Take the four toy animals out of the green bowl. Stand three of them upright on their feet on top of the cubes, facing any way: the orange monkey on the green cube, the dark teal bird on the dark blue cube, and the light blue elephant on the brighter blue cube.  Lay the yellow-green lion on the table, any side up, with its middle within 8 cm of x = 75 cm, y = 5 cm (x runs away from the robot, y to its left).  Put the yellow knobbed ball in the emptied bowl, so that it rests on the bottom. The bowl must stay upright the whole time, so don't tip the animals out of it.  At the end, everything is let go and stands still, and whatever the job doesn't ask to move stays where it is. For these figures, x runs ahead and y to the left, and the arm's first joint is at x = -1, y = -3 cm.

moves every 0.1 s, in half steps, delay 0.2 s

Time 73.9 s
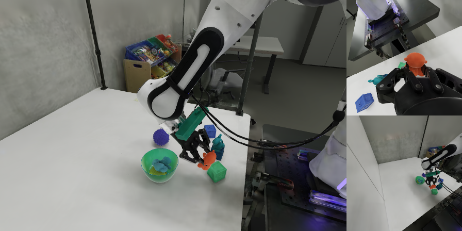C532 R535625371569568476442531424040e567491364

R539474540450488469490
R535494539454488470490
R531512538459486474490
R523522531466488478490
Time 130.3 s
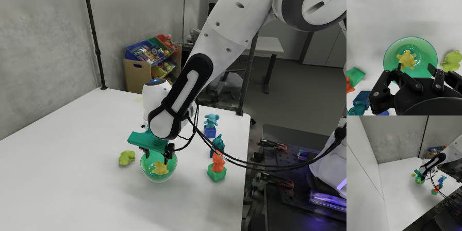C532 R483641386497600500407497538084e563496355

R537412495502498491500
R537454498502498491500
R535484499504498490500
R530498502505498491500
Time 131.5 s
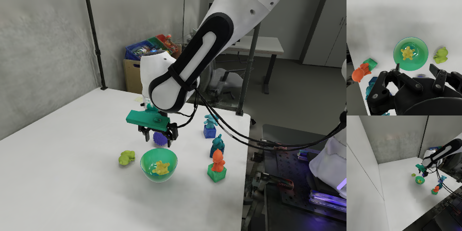C532 R486621386500600500407500536088e572483352

hold
hold
hold
hold
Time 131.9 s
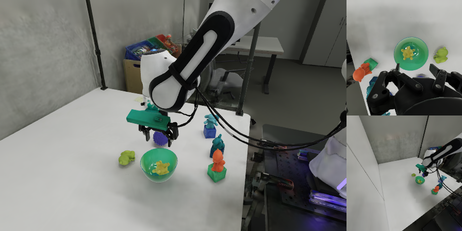C532 R486621386500600500407500536088e573483352

hold
hold
hold
hold
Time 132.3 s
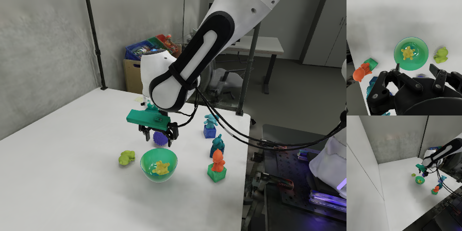C532 R486621386500600500407500536088e573483352

hold
hold
hold
hold
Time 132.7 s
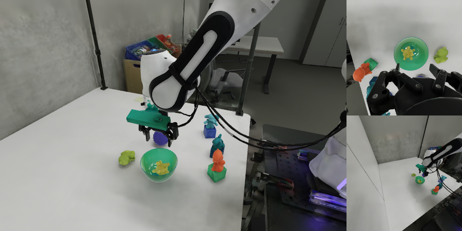C532 R486621386500600500407500536088e573483352

hold
hold
hold
hold
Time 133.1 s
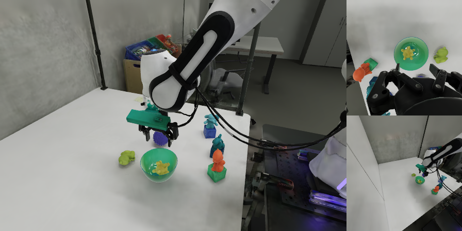C532 R486621386500600500407500536088e573483352

done
